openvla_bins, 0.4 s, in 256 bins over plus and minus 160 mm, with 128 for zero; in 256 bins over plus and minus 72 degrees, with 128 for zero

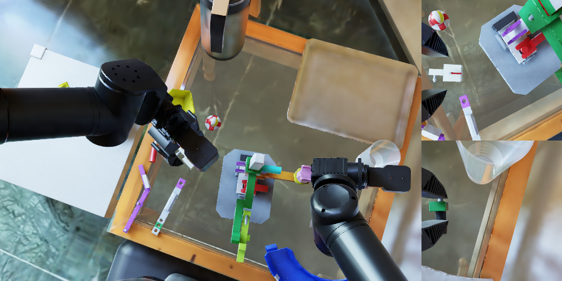R 298 108 1044, 29 20 94, -6 98 -19, 29. L -53 24 1014, 17 37 91, -73 67 -14, 45. Camera 1086, 0 -19 -98

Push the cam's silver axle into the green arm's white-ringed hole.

130 130 136 128 128 128 68 128 128 128 128 128 128 123
